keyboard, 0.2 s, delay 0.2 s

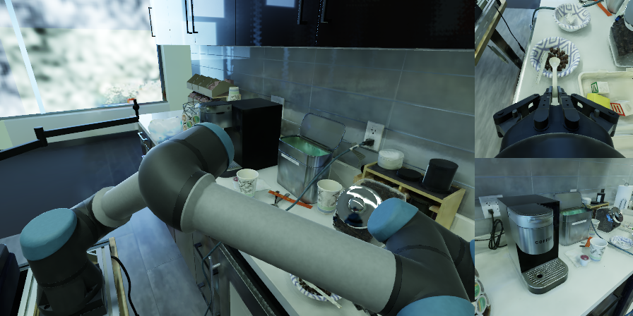R 284 534 397, -30 85 44, 82 0 57, 11. Camera 599, 0 41 91, 100 0 0

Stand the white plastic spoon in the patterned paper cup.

> a3 r32 w7 k1 e1 l1 x11
